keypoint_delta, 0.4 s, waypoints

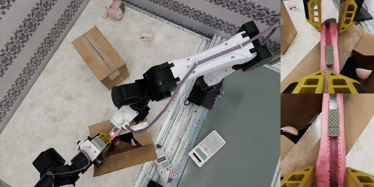R -59 583 36, -39 84 -39, -77 -6 64, 34. L -132 566 -40, 57 50 65, 76 -2 -65, 0. Camera 767, -2 98 21, 100 2 0

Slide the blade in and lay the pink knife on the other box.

R501499500471497521523501478 L500498499500499501500499501
